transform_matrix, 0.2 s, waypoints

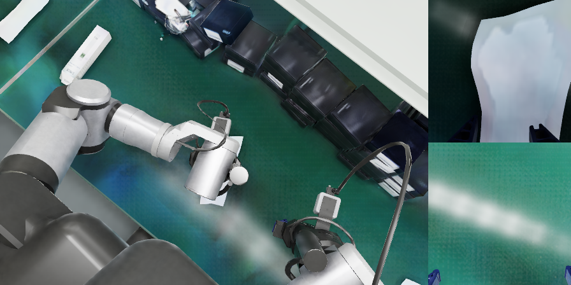R 317 -160 136, 31 14 -94, 39 -92 0, 94. L 305 98 33, 17 9 -98, 50 -87 1, 39. Camera 191 6 1026, 15 13 -98, 66 -75 0
right matrix: 0.866 0.390 0.312 0.317 0.365 -0.921 0.137 -0.160 0.341 -0.005 -0.940 0.136; gripper: 0.094
left matrix: 0.851 0.497 0.169 0.305 0.489 -0.868 0.091 0.098 0.191 0.005 -0.981 0.033; gripper: 0.039

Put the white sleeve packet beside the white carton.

left matrix: 0.850 0.498 0.172 0.310 0.490 -0.867 0.090 0.100 0.194 0.008 -0.981 0.062; gripper: 0.026
